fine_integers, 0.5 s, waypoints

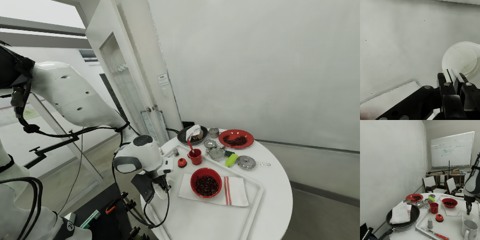R 381 -71 75, 0 8 -100, -8 99 8, 3. Camera 304 -470 592, 55 74 -38, 71 -66 -25
38130,-7105,7453,-1231,31367,1241,340

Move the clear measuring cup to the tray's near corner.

38051,-7570,9747,-1220,31370,1243,0
